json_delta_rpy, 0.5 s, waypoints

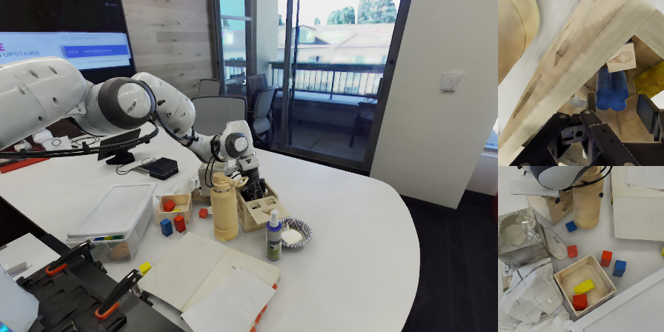R 724 -162 73, -9 -31 -95, 100 -6 -7, 48. Camera 16 -546 658, 77 46 -45, 50 -86 -2

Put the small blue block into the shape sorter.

{"arm": {"position": {"x": -7.8, "y": 14.8, "z": 158.8}, "rotation": {"roll": 0.1, "pitch": 0.3, "yaw": 0.1}}}
